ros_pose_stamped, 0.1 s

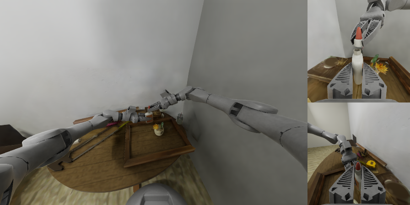R 639 55 265, 11 86 -50, 99 -13 -1, 27. L 640 60 170, 33 -88 -34, -93 -36 0, 38. Base. Camera 51 22 706, 84 0 -54, -1 -100 0
right_pose: {position: {x: 0.6386, y: 0.0545, z: 0.2652}, orientation: {x: -0.652, y: -0.571, z: -0.373, w: 0.333}}
right_gripper: {position: 0.0268}
left_pose: {position: {x: 0.6402, y: 0.0596, z: 0.1699}, orientation: {x: 0.673, y: -0.465, z: 0.474, w: 0.326}}
left_gripper: {position: 0.0375}
base: {forward: 0.0000, left: 0.0000, turn_left: 0.000}

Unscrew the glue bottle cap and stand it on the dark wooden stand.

right_pose: {position: {x: 0.6470, y: 0.0460, z: 0.2639}, orientation: {x: -0.657, y: -0.564, z: -0.376, w: 0.329}}
right_gripper: {position: 0.0202}
left_pose: {position: {x: 0.6518, y: 0.0611, z: 0.1691}, orientation: {x: 0.682, y: -0.454, z: 0.480, w: 0.314}}
left_gripper: {position: 0.0309}
base: {forward: -0.0002, left: 0.0001, turn_left: 0.000}
